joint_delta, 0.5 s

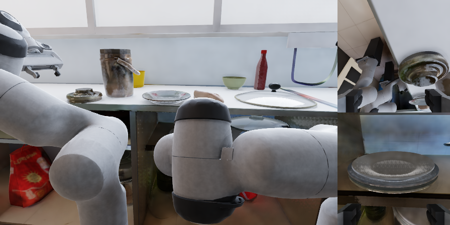R joints -68 -80 114 -136 7 204 128, 492 73 424, 92 2 -39, 3 -100 1, 78. L joints -83 -57 89 -63 20 48 -19, 371 650 776, -20 -66 -72, 95 -30 0, 78. Camera -387 71 839, 96 11 -26, 11 -99 0

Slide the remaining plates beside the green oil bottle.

R452493491552492496482500 L500500500500500500500501
